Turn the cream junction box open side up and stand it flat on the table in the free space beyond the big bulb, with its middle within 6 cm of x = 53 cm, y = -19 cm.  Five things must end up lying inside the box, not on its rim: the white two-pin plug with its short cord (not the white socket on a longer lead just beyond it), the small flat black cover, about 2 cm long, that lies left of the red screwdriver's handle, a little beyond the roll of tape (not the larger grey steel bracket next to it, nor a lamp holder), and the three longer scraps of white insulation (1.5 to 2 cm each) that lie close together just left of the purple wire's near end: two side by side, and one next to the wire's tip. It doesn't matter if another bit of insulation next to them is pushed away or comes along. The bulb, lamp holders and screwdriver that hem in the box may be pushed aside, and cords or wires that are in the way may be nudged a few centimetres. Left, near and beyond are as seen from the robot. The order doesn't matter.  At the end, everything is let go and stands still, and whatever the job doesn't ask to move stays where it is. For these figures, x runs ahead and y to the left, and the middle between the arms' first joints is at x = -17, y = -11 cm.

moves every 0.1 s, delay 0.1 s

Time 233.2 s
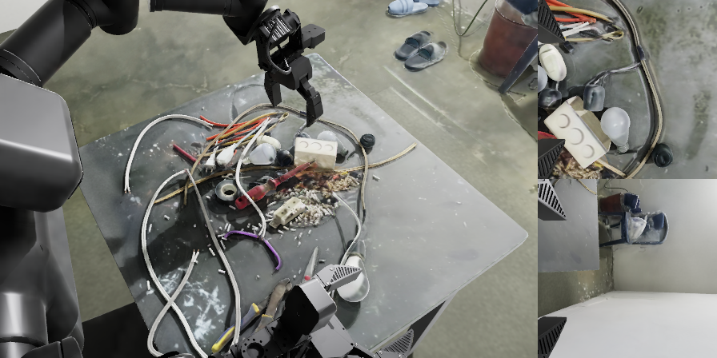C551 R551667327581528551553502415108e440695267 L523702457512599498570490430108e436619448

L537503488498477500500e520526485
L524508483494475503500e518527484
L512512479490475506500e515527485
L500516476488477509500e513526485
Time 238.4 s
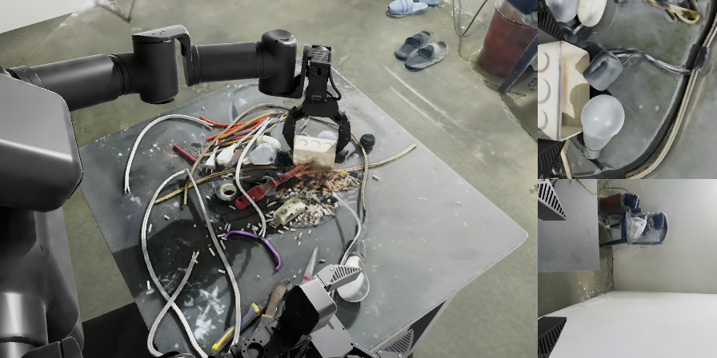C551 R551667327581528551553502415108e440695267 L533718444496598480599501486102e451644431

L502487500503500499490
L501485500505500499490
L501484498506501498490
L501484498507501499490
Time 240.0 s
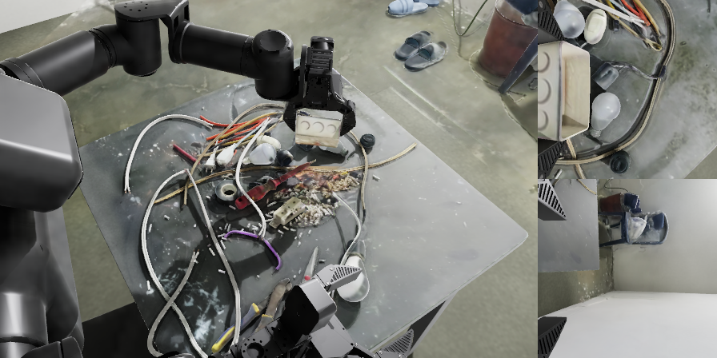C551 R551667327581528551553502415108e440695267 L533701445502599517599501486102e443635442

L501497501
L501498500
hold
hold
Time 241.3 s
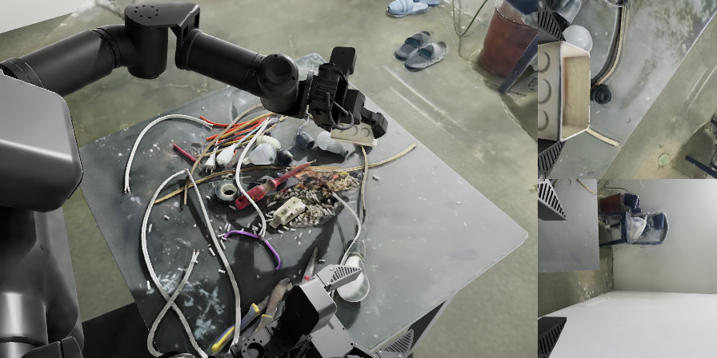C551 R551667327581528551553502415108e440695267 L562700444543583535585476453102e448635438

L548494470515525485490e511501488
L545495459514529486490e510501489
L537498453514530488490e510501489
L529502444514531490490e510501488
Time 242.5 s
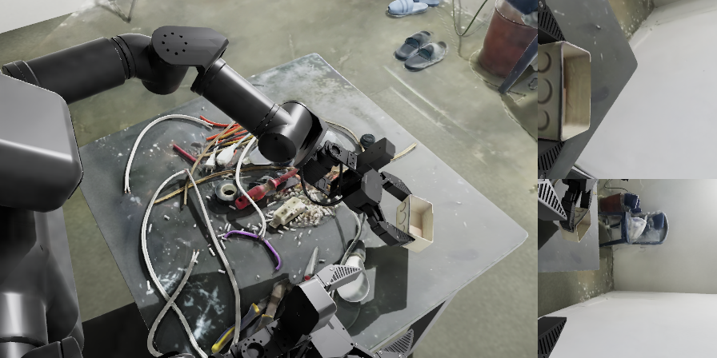C551 R551667327581528551553502415108e440695267 L581709382579556477473498404102e457636426

L494508489503507501490e502500497
L498502496e501500499
hold
hold
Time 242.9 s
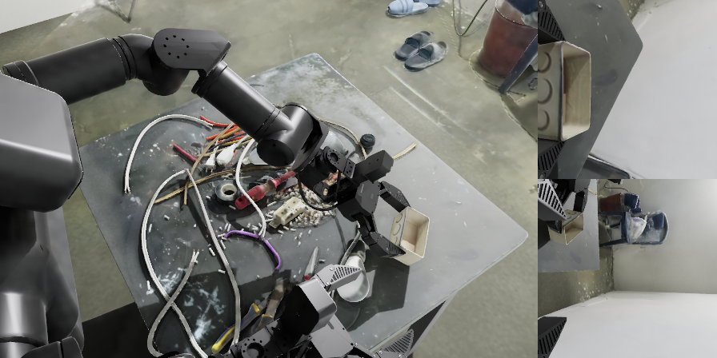C551 R551667327581528551553502415108e440695267 L579711380577557473467500406102e458636425

hold
hold
L500504500500500500508
L500508500
L500511499
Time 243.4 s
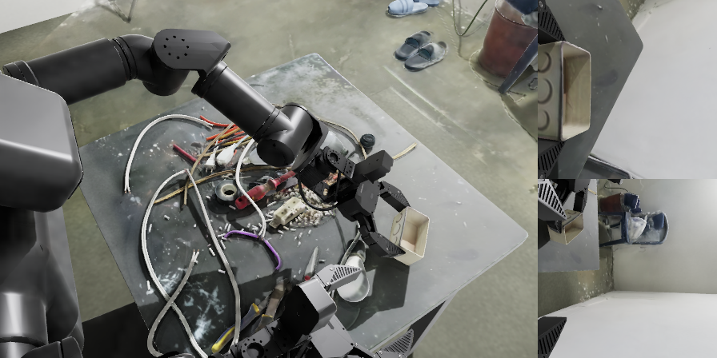C551 R551667327581528551553502415108e440695267 L580713380577557473467500406102e458637424

L500510499
L500508500
L500506500
L500506500
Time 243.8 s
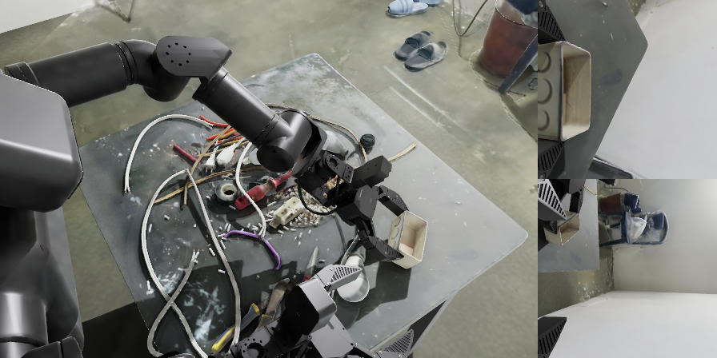C551 R551667327581528551553502415108e440695267 L579716380577557473467500406102e458639423

L499506500
L496507501
L495508501
L494509502e495508504
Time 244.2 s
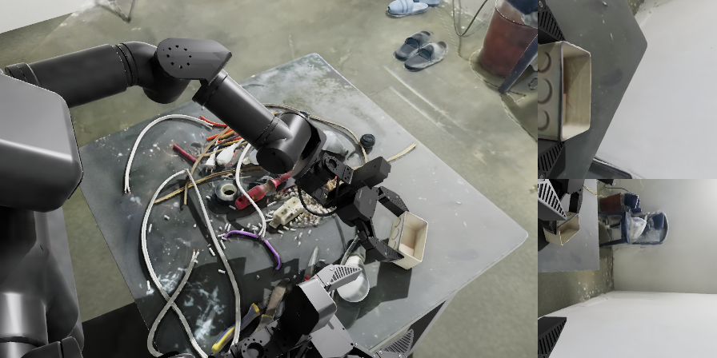C551 R551667327581528551553502415108e440695267 L580716380578556473467500406103e458640423

L494509502e495508504
L494510502
L495509501
L495509501
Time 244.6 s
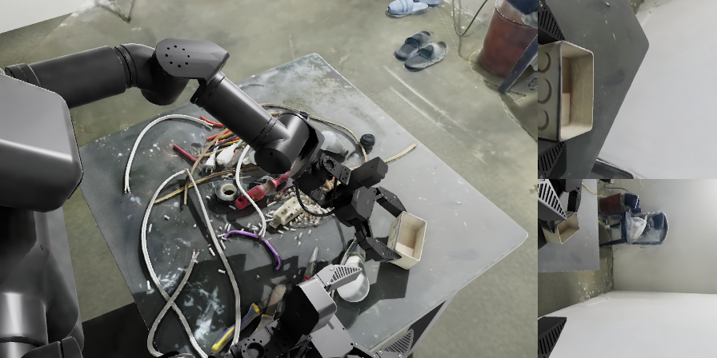C551 R551667327581528551553502415108e440695267 L579717380578556473467500406103e456641424

L495509501
L494509501
L494509501
L494509501
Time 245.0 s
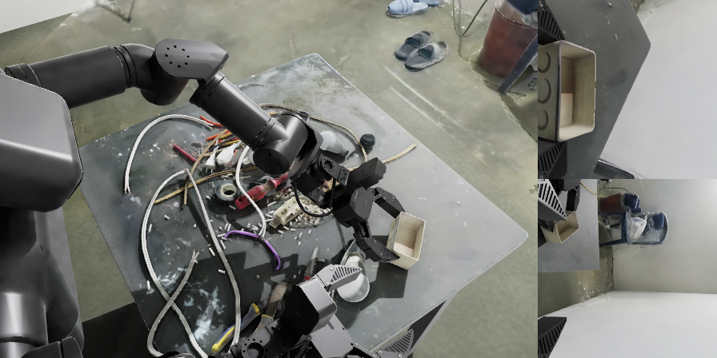C551 R551667327581528551553502415108e440695267 L578718380578556473467500406103e456642425

L495508501
L495508501
L495508501
L495508501
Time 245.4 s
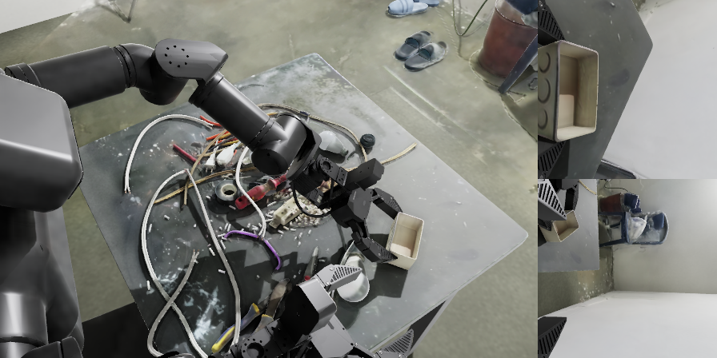C551 R551667327581528551553502415108e440695267 L577719380578557473467500406103e456642425

L495508501
L496508501
L496507501
L496506501e497506502
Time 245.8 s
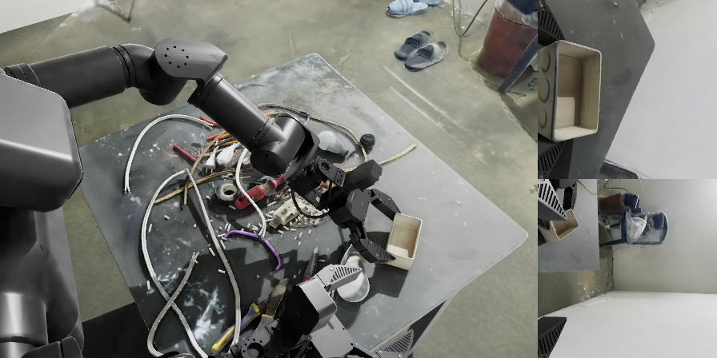C551 R551667327581528551553502415108e440695267 L576720381578557473467500406103e455642426

L497506501e497506502
L497506501
L497506501
L497506501
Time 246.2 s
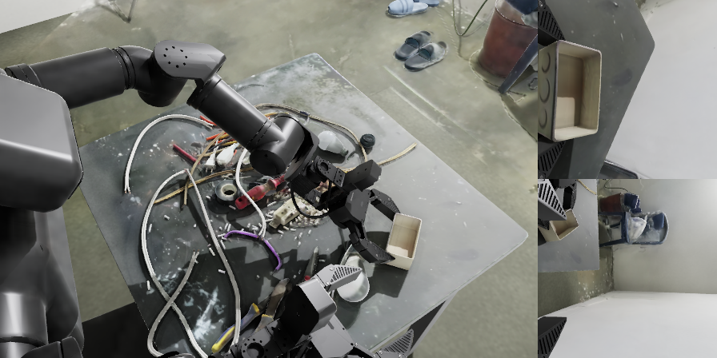C551 R551667327581528551553502415108e440695267 L576720381578556473467500406103e455644426

L497505501
L498505501
L498504501
L498504500
hold
L503494499
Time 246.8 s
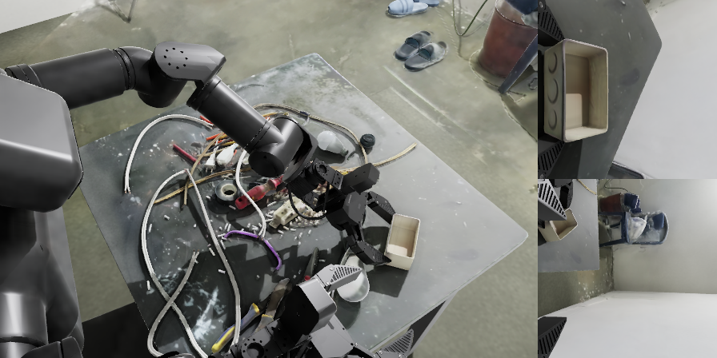C551 R551667327581528551553502415108e440695267 L575722381577558474467500406102e454644426

L503495499
L503495499
L502495500
L502497500
L501498500
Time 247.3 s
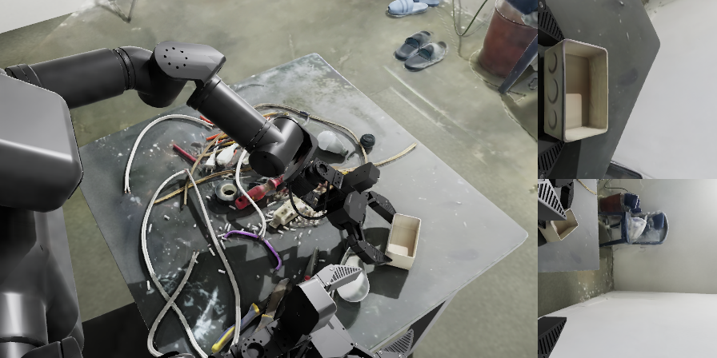C551 R551667327581528551553502415108e440695267 L575722381577558473467500406102e454644426

hold
L500499500499500500514
L500499500499500500506
L500500500500500500505
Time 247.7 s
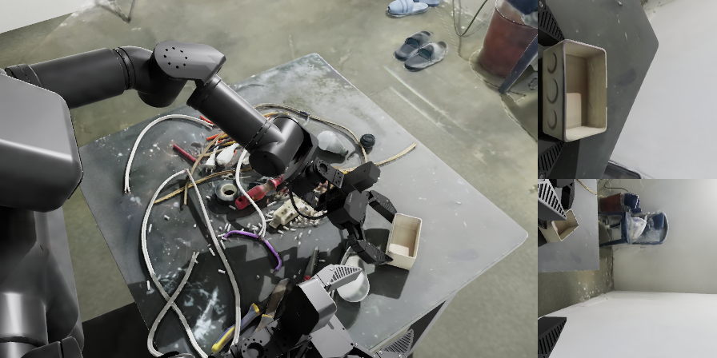C551 R551667327581528551553502415108e440695267 L576721381577557473467500406104e454644426

hold
hold
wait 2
L498495501501500503500
L497489501502500505500
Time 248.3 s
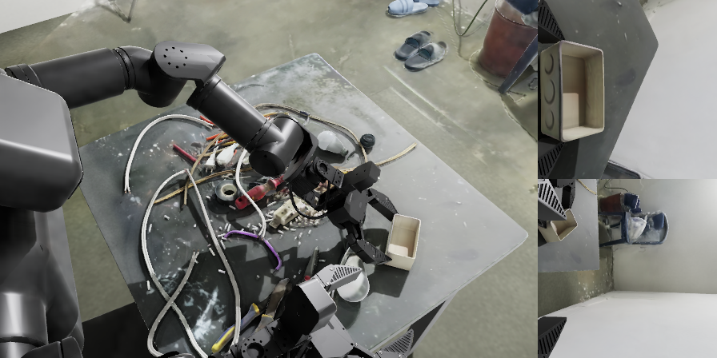C551 R551667327581528551553502415108e440695267 L575721381576559473467500406107e455642427

L499482501502500504500
L499483501501500505500
L498484501501500505500
L499485501502500504500
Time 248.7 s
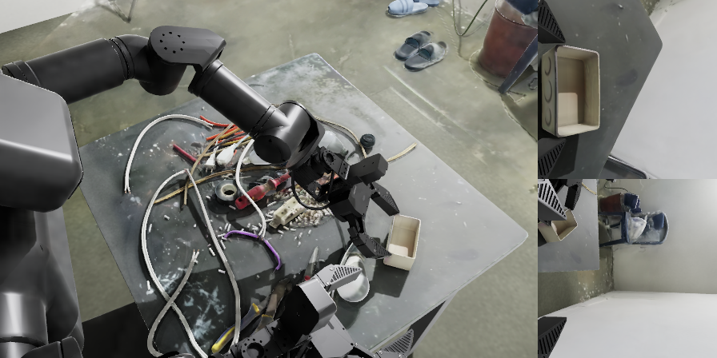C551 R551667327581528551553502415108e440695267 L574716381572565475467500406107e455637428

L499486500502500504500
L498485500502500505500
L499483499502501505500
L499482500502501504500
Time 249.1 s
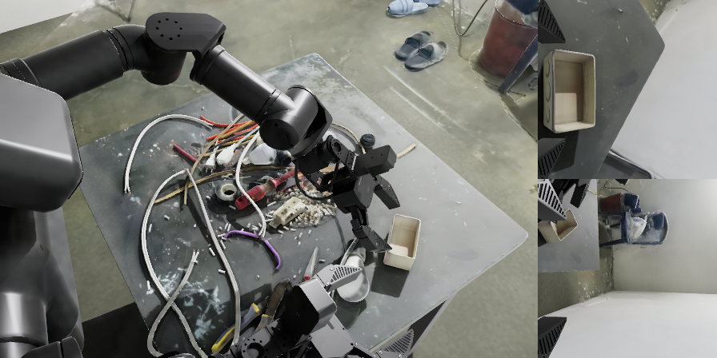C551 R551667327581528551553502415108e440695267 L572711382566571477467500406107e457630428

L499483501501500504500
L499486501501500504500
L501491499
L502496499
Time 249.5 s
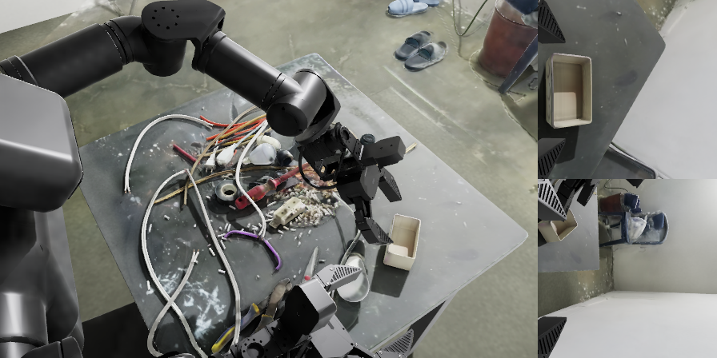C551 R551667327581528551553502415108e440695267 L572706382562575478467500406107e458625426

hold
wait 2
L498499498501502500500e500498500
L493496492504508499500e499492502
L486493486509516497500e497484503
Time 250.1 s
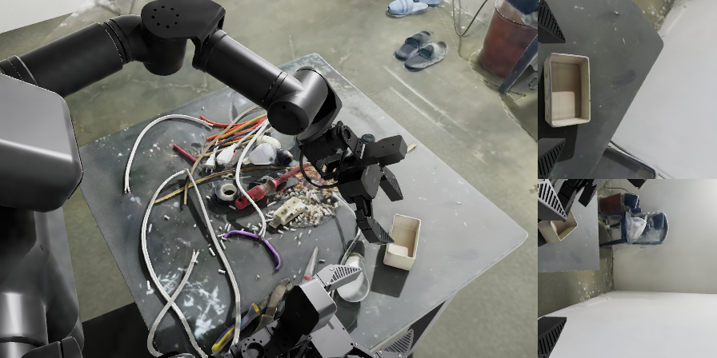C551 R551667327581528551553502415108e440695267 L571705381562576477464501407107e458623426

L476493483513522497500e495477505
L463496482516528498500e493471506
L450501485518533500500e491466507
L437508494520535503500e488463506
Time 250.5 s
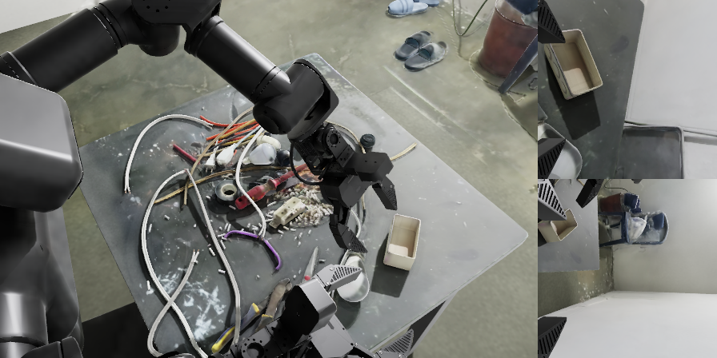C551 R551667327581528551553502415108e440695267 L559703374555579471434520428107e456614428

L425513505521535506500e485461506
L416516516522534509500e482461506
L410516528521532511500e480463505
L409514535520530513500e479465504
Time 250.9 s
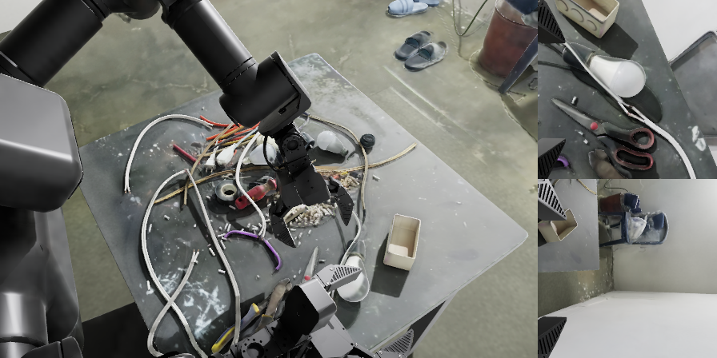C551 R551667327581528551553502415108e440695267 L527709377532592475406527479107e450599430

L413510541519526514500e479469503
L422504539516521513500e480473502
L434501535513517512500e482478501
L450499526510512509500e486484501
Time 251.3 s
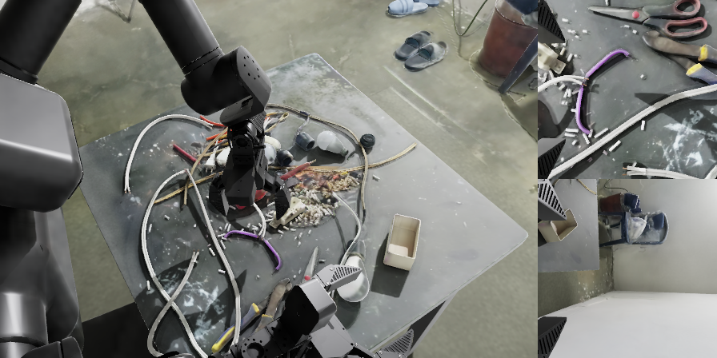C551 R551667327581528551553502415108e440695267 L493712393507600493402508519107e442587432

L471498516505507505500e491490501
L488499506502503502500e496496500
L498500502
hold
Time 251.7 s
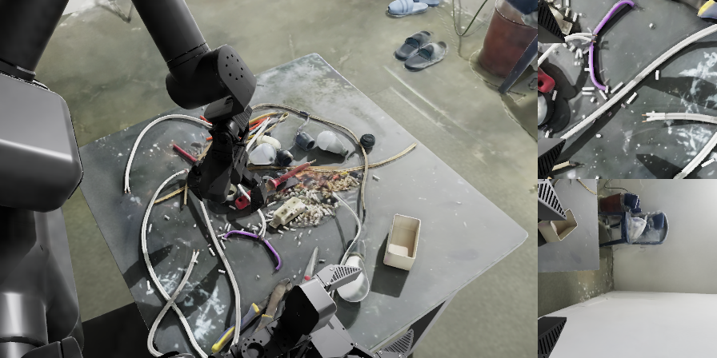C551 R551667327581528551553502415108e440695267 L483712399500600500404500528107e438583432

hold
hold
L499501499500500500494
L499502499500500500494
L499503498499500500488
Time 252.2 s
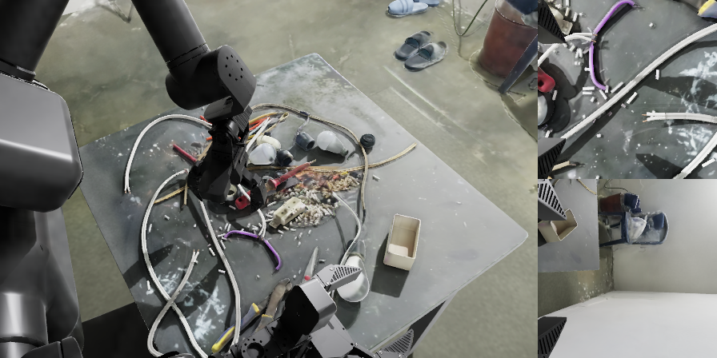C551 R551667327581528551553502415108e440695267 L482712399500600500404500528105e439583432

L500503498500500500488
L500503498500500500488
L500503498500500500488
L500503499500500500488
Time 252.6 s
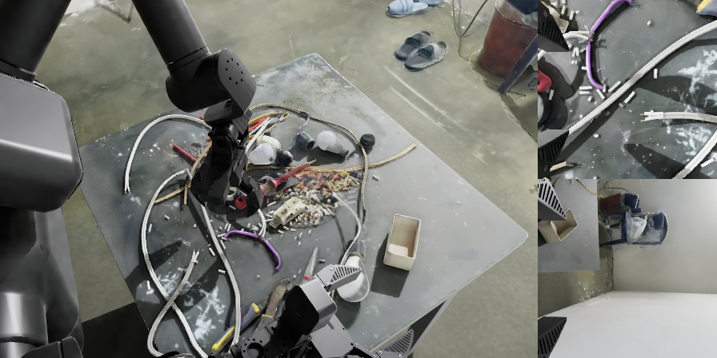C551 R551667327581528551553502415108e440695267 L482713398500600500404499529091e439584431

L501503499500500499488
L501506499500499499488
L499509499500500500488
L499509499500500501488
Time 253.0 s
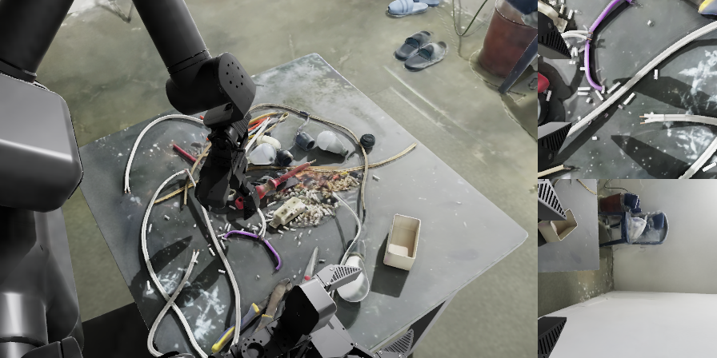C551 R551667327581528551553502415108e440695267 L482716398500600500404500528074e441585431

L501508500500500500488
L501507501500500500488
L501506501500500500488
L501505501500499500488
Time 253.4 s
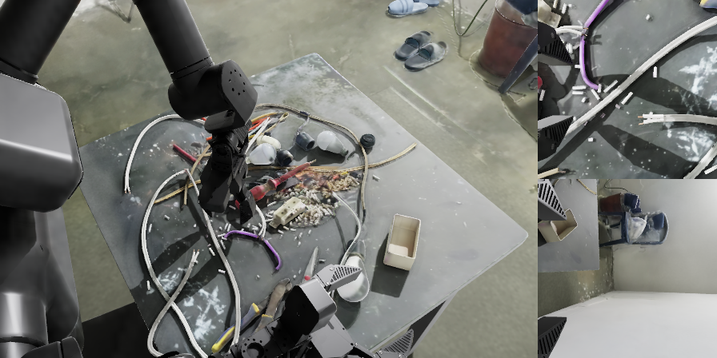C551 R551667327581528551553502415108e440695267 L482718398499600500404499529061e442587431

L500505501500500499488
L500505501500500499488
L499505500500500500488
L500505500500500500488
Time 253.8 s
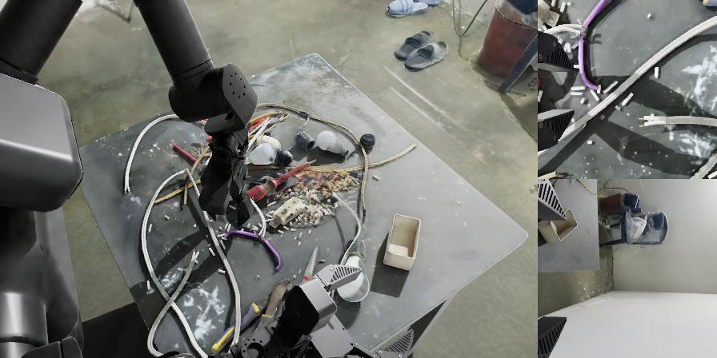C551 R551667327581528551553502415108e440695267 L482720398500600500404500528046e443588431

L501504501500500500488
L501504501500499500488
L500504501500499500488
L500503501500500500488
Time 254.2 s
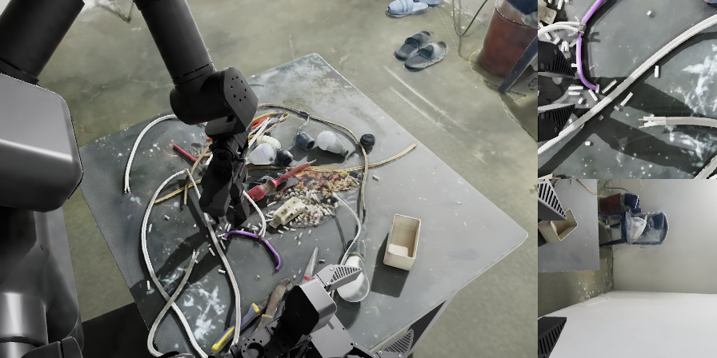C551 R551667327581528551553502415108e440695267 L482722398500600500404500528032e444589431

L501503501500500500488
L501503501500500500492e500506504
L500503500500500500495e500506504
L500502499
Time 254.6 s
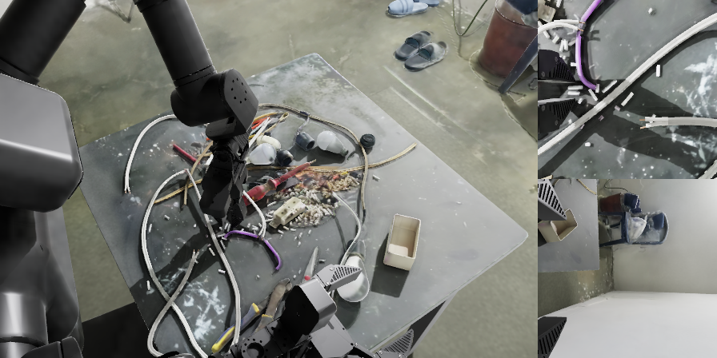C551 R551667327581528551553502415108e440695267 L482723398500600500404500528019e444590432

L500502500
L501503501
L501503501
L501503500
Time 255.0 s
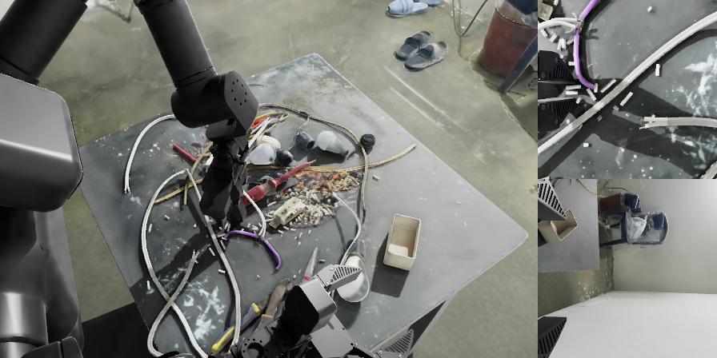C551 R551667327581528551553502415108e440695267 L482724398499600500404500528018e444591432

L501503501
L501502501
L501502501
L501502501
L501502501
L501502501
L501502501
L501502501
L501502501
L501502501
L501502501
L501502501
L501502501
L501502501
L501502501500500499494
L501501501500500499494
L501501501500500499494
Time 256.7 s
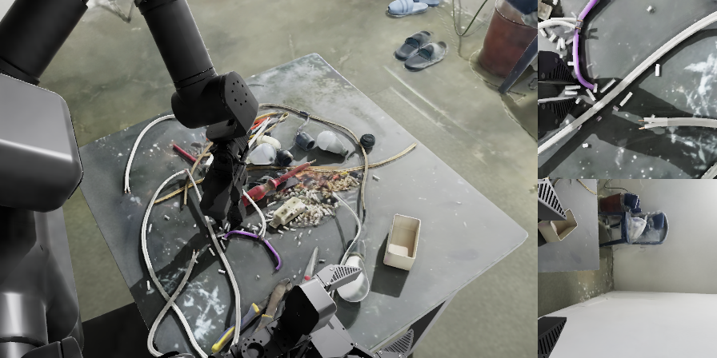C551 R551667327581528551553502415108e440695267 L482724398500600500404500528016e444592432

L501501501501500500491
L500501501501500500492
L501501501500499499493
L501501501500499499495
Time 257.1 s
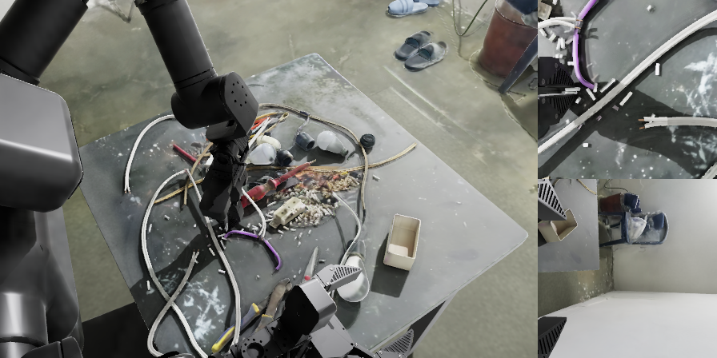C551 R551667327581528551553502415108e440695267 L482724398500600500404500528007e444591432

L501500501500500500495
L501501501500500500495
L501501501500500500504
hold
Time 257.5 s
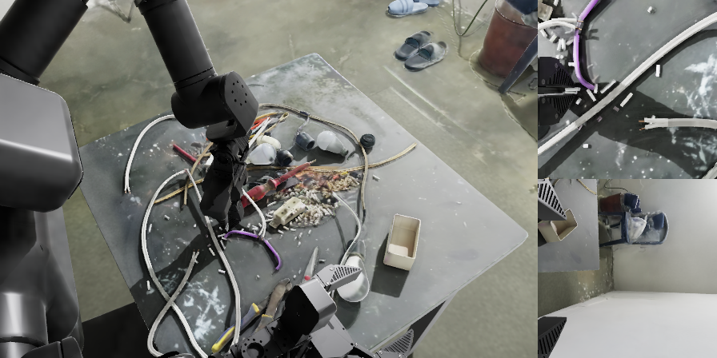C551 R551667327581528551553502415108e440695267 L482724398500600500404500528007e444591432

hold
L500494501
L500488501
L500485500
L500485499
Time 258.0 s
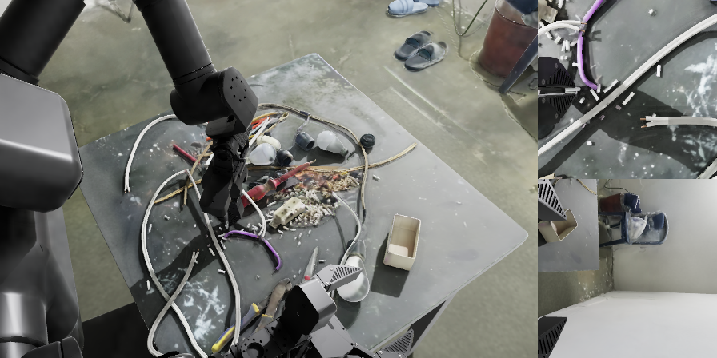C551 R551667327581528551553502415108e440695267 L482720399500600500404499528007e443589432

L500484498
L501487498
L501487499
L500485499
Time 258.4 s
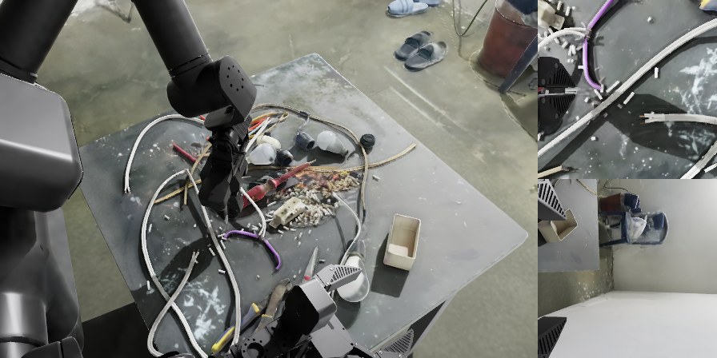C551 R551667327581528551553502415108e440695267 L482716398500600500404499528007e440586432

L501484499
L500484499
L500484499
L500487498
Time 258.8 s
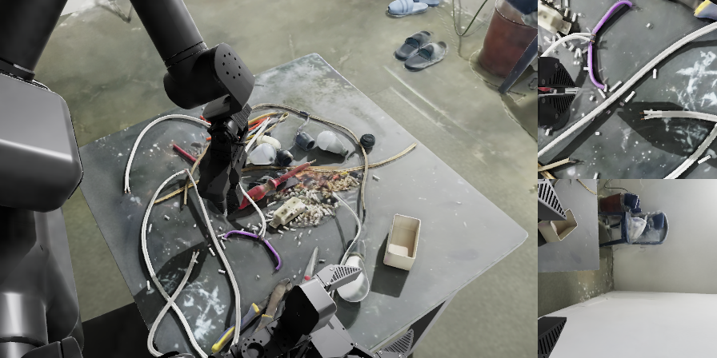C551 R551667327581528551553502415108e440695267 L482710399499600500404499528007e437583433

L501493498
L500497499
hold
hold
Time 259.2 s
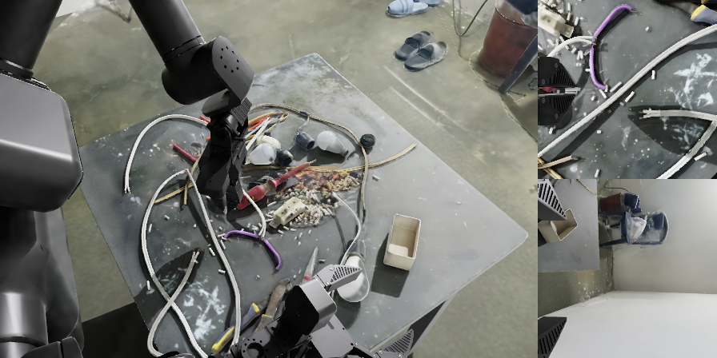C551 R551667327581528551553502415108e440695267 L482708398500600500404500528007e436582433

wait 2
L505500497499499499500e501501500
L519500492497496496500e505505499
L540500486495491493500e511510498
L558499480493487490500e517515497
L572496474490484487500e521520496
